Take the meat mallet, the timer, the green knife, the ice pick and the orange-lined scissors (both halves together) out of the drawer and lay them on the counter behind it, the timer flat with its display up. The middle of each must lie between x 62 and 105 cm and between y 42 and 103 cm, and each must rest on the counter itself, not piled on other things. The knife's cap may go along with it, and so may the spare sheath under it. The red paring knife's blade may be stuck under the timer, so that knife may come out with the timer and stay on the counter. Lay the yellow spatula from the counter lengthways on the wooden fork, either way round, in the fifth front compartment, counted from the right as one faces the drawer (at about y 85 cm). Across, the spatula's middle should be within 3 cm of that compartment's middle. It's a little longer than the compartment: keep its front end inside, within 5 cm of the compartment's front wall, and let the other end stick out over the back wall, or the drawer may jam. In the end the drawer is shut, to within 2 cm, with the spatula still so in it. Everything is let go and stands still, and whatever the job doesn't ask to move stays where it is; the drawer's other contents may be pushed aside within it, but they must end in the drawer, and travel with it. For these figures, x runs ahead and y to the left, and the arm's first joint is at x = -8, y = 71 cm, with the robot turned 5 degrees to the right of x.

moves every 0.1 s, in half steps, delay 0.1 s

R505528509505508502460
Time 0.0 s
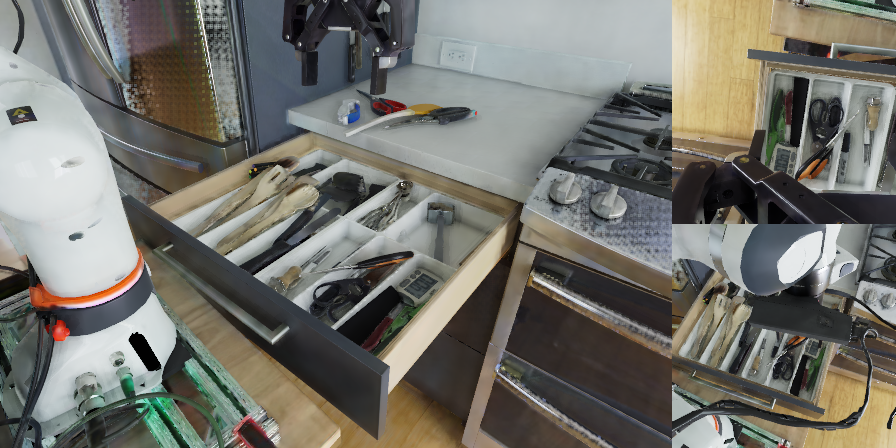C535 R503539366495598482419507558088e397469329

R511556520514516504460
R516578527517524506460
R516594532522528505460
R516600532524530506468
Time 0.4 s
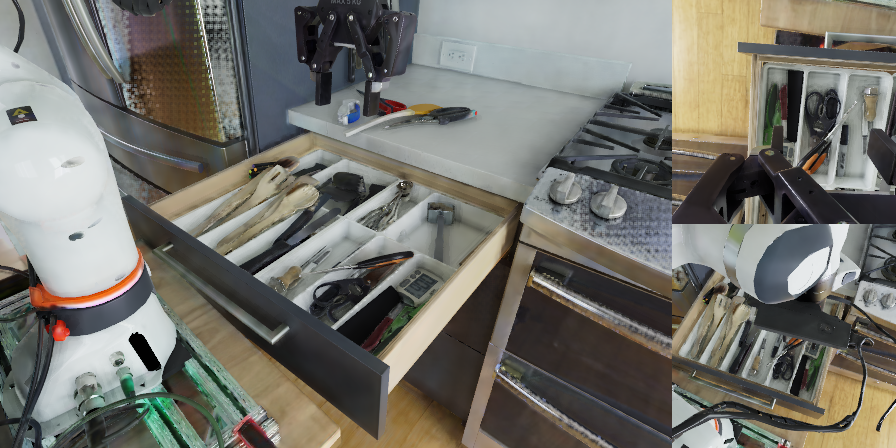C535 R504545369492599488423502563059e399467330

R516596533524530506478
R514596533524530506488
R516596533522532505500
R516592533522530505500
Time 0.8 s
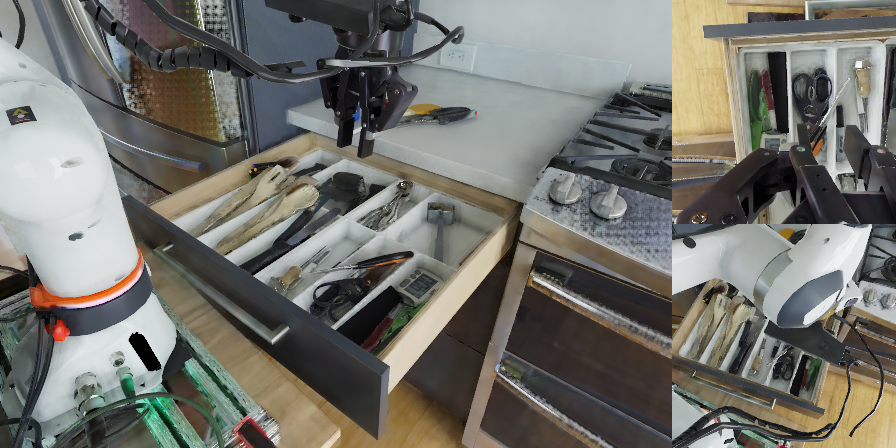C535 R507559373488599500432492573032e405465333

R516594533522530505500
R516594533522532505500
R514592533521530507500
R515592535521530507500
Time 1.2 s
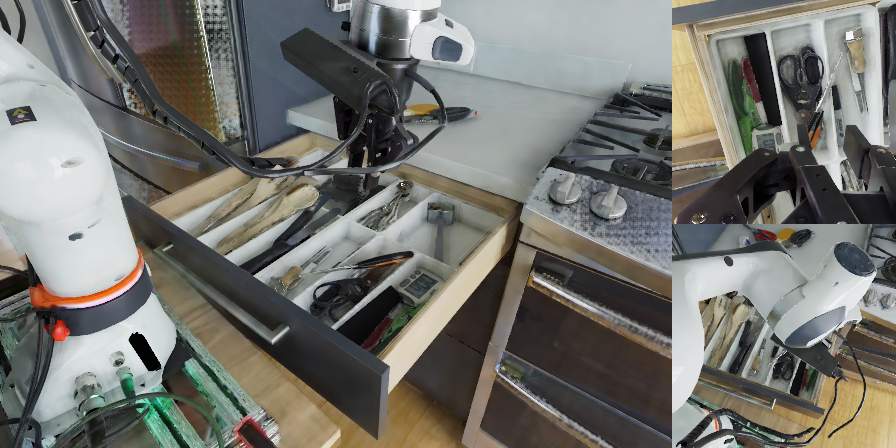C535 R510572378486598512443482580032e412463336

R516594538523530508500
R517592536522528505500
R515594535522526505500
R515596535522526505500
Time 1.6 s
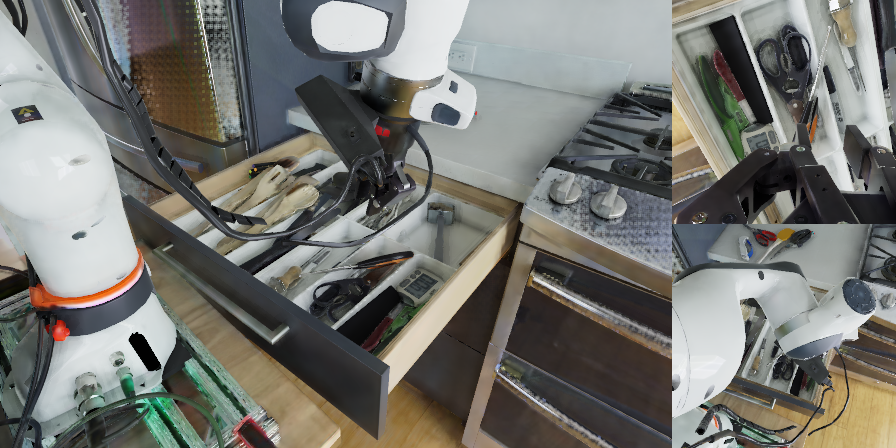C535 R512585383485596525457471585032e422462340

R514592533520524505500
R510594531516520503500
R508596530510516502500
R506592529508512501500
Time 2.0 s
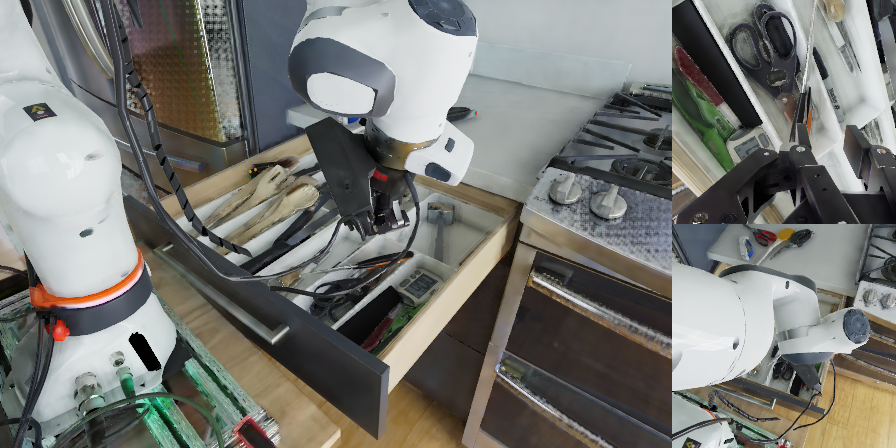C535 R513598388486592538469460586032e433461347

R505572518503508499500
R505562513
R509548513
R510540516
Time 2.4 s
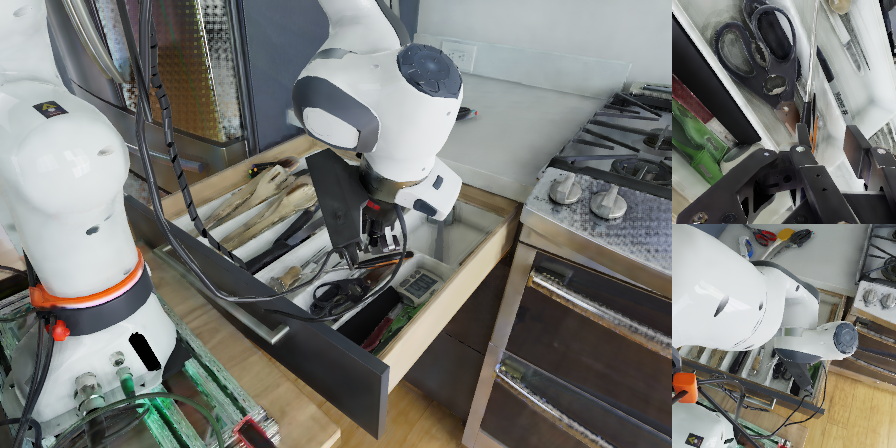C535 R512609392486590541474457586032e442463357

R509536515
R508532512
R508528510
R508526510
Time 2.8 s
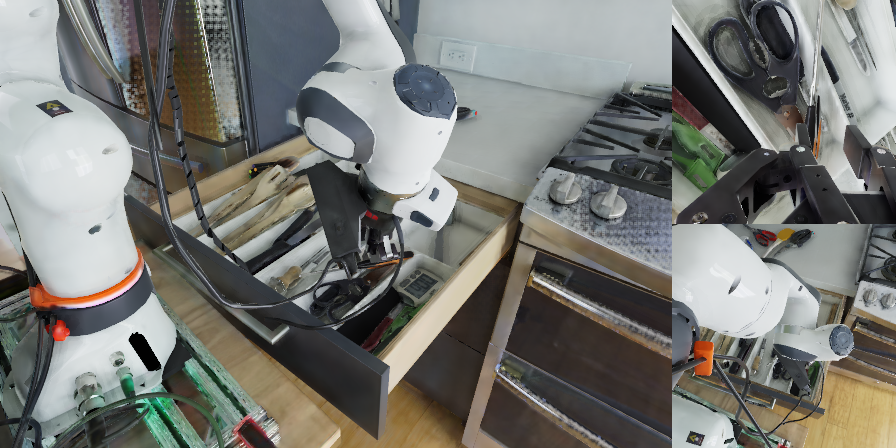C535 R512613393486590541474457586032e446464362

R508524510
R507522510
R507522510
R506516507
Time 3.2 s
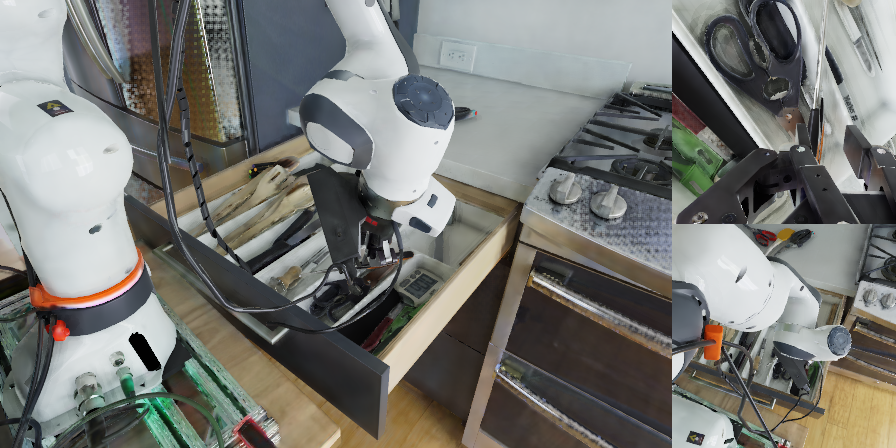C535 R512617395486590541474457586032e448465366

R506510505
R506506505
R506502505
R506502505
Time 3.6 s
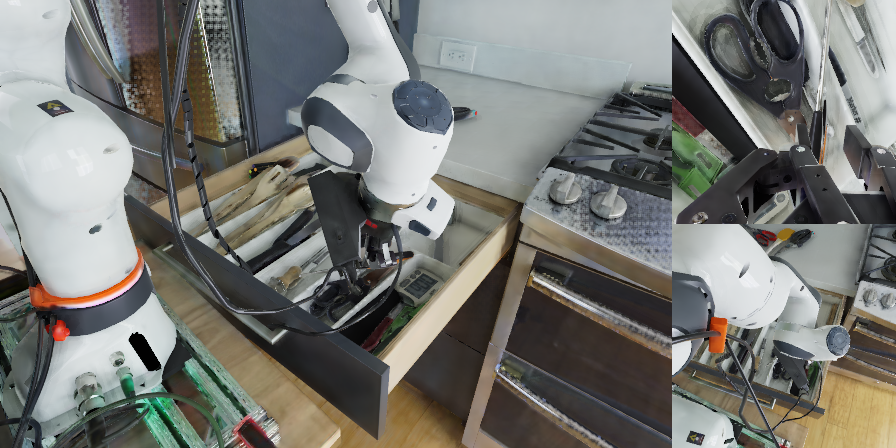C535 R512618395486590541474457587032e450466367

R505502502
R503502503
hold
hold
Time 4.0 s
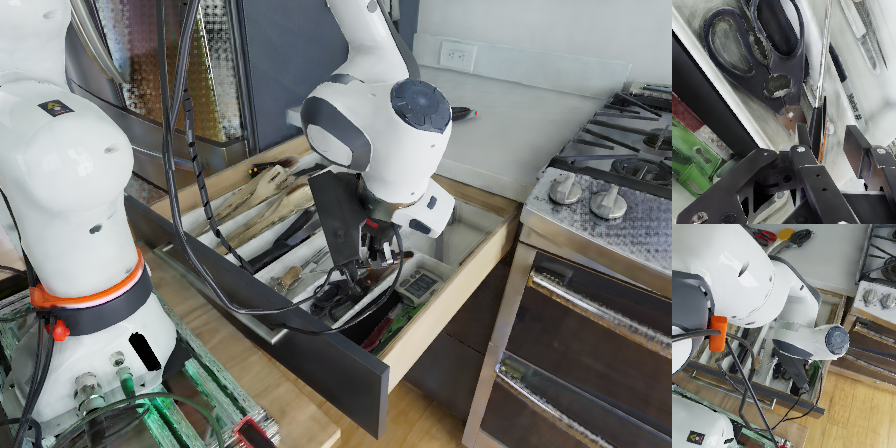C535 R513618396488591540473458587032e450466368

hold
hold
R498522510
R495540522
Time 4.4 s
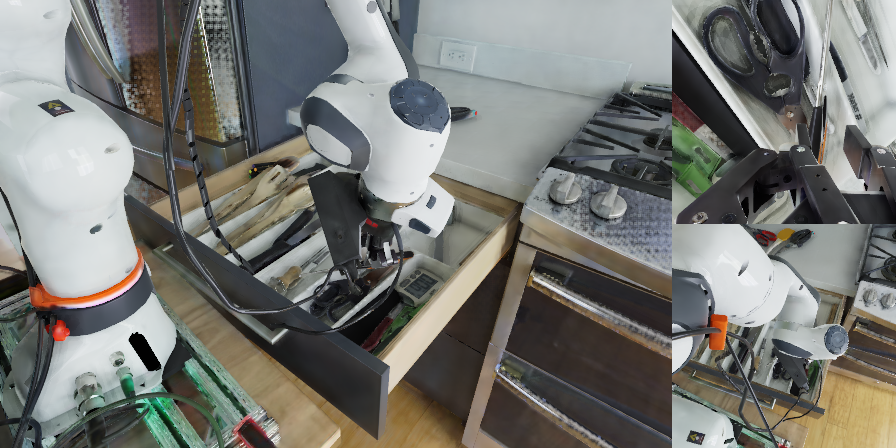C535 R513618396488591540473458587032e450467368

R494542519
R496548518
R499546517
R503534512
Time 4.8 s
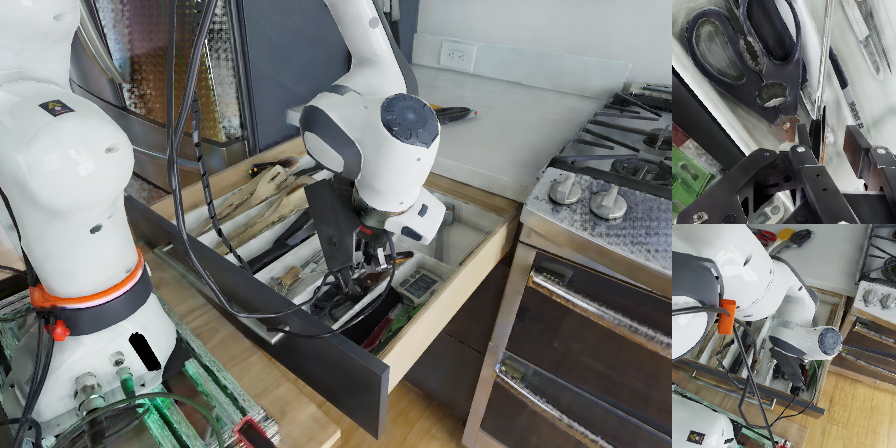C535 R511624399488590541473457586032e453469373

R504530511
R504526511
R504524511
R505516509
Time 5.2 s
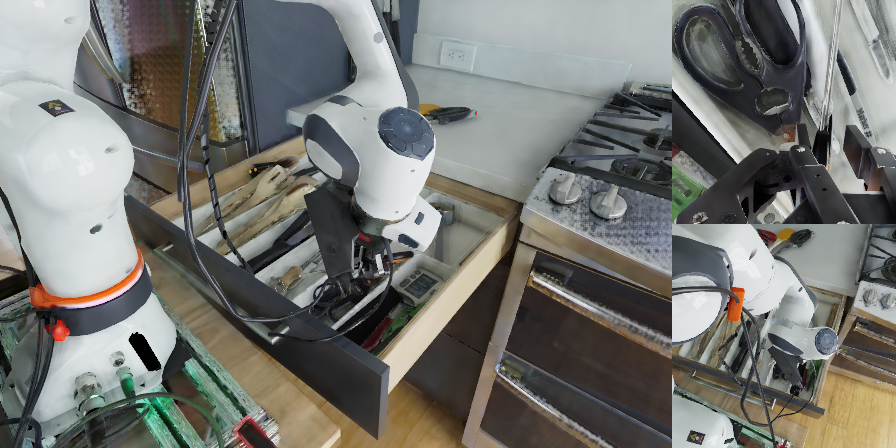C535 R511628401488591540473458587032e455471377

R506516507
R506514507
R505516509
R503518508
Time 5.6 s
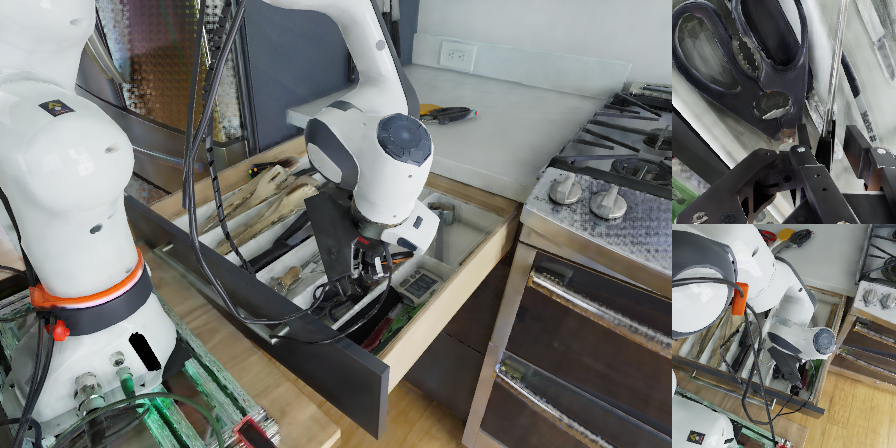C535 R511631402488591540473458587032e457473380

R504514506
R505510504
R505504502
R506500501
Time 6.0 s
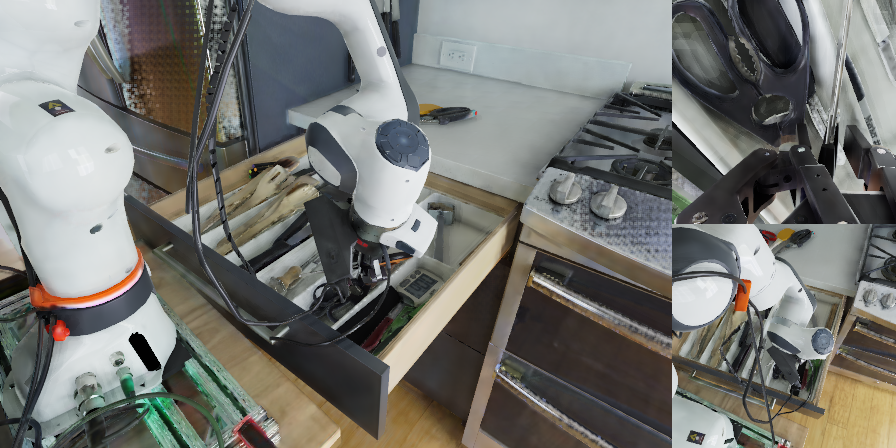C535 R510633403488591540473458587032e458474382

R506500501
R504498500
R504498500
hold
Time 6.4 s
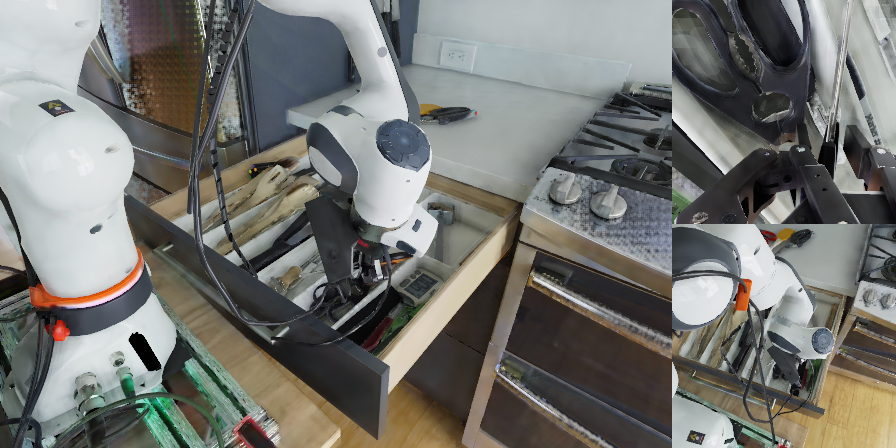C535 R511633403488591540473458587032e459475382

hold
R501500498502500501468
R500500500501500503468
R497500501501500503471
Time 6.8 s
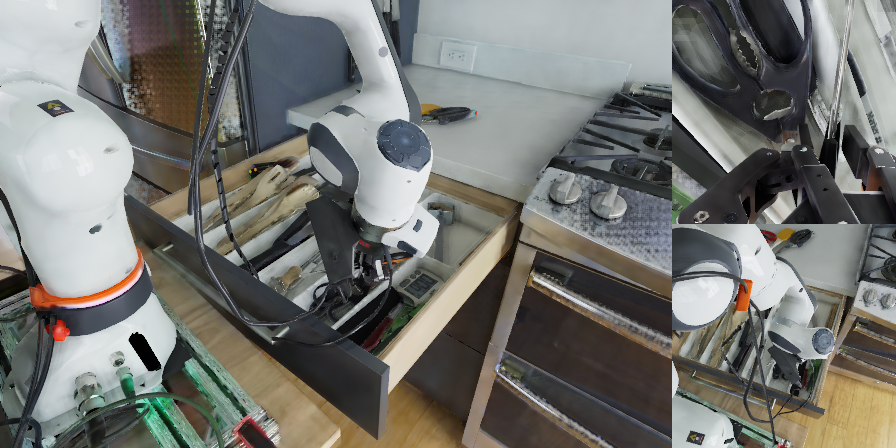C535 R511633403488591540473458587024e459475382

R497500501499500502481
R494502499499500502488
R494504499499500502488
R495504498499500502488
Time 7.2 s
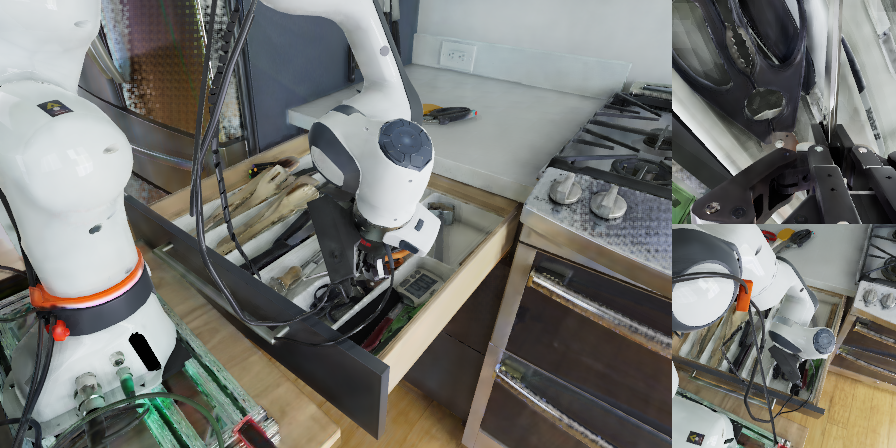C535 R512633403488591541473458586012e459474382

R495504498
R495504498
R495502498
R494502499
R495502498
R495502498
R495502498
R495502498
R495502498
R495502498
R495502498
R495502498
R495502498
R494502499
R495502498
R495502498
R495502498
R495470498
R494438499
R497406501
R505378509
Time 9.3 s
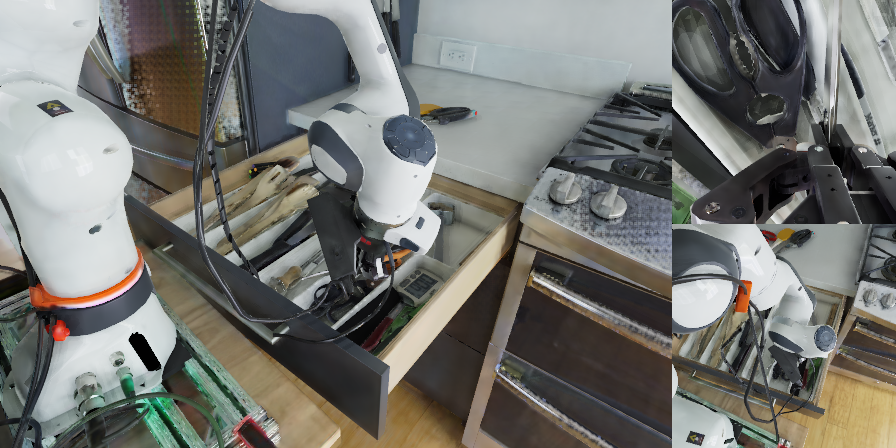C535 R511632402485591538473460587012e457473380

R526350529500494489490
R539336549497486483490
R533368548501488483490
R542370558498484479490
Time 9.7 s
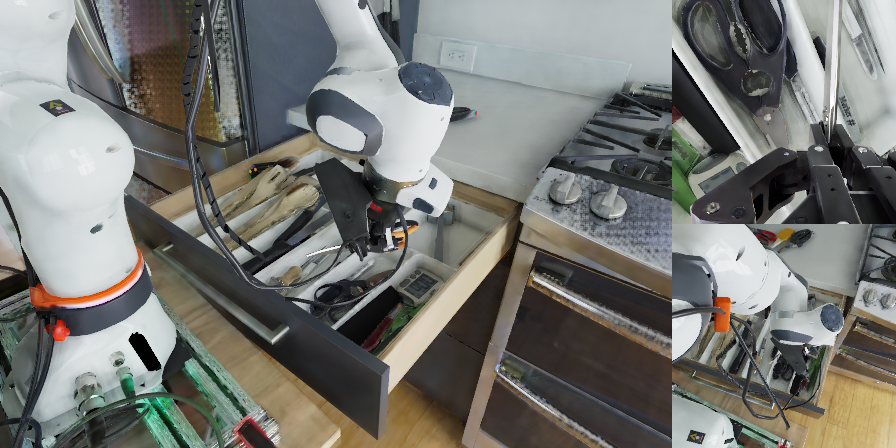C535 R513619402484593532469464588012e450467371

R551374558492478479490
R565366565484474477490
R576354579484470477490
R558384566492480483490
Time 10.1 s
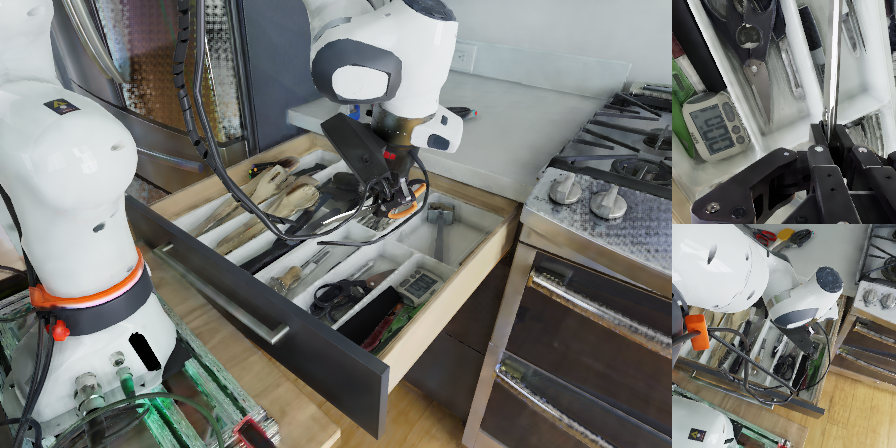C535 R520602409489597521453476585012e442463363

R565394569490478484490
R573400571486474483490
R582410577486470478490
R585422585490470474490
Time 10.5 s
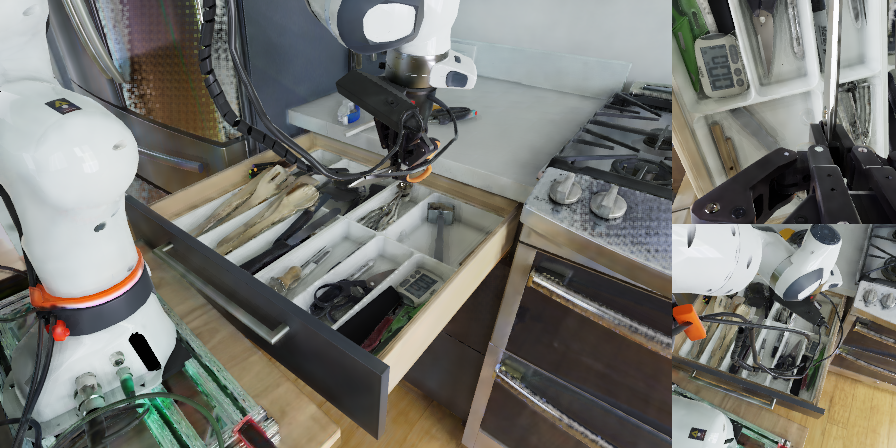C535 R529589418496599512440488579012e441463363

R573442572493474477490
R572458568495476478490
R580466571496474474490
R577468568498474475490
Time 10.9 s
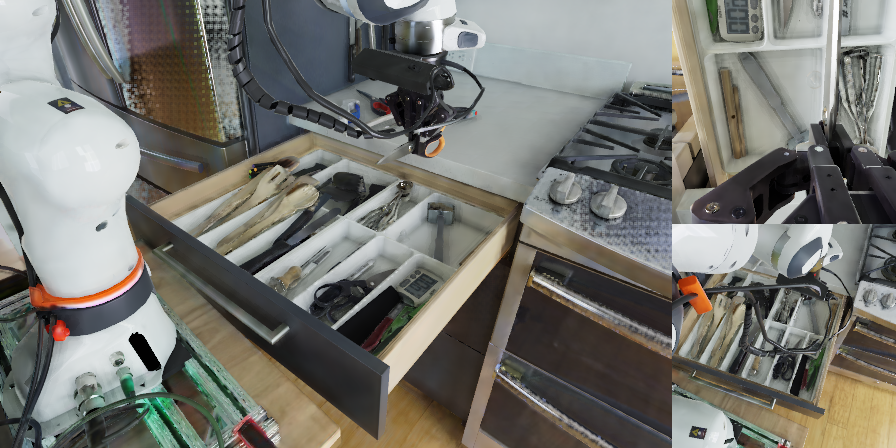C535 R537583426504600507431498572012e442464367

R581472574499472473490
R585474578500470471490
R584474576500470471490
R587476579498470471490
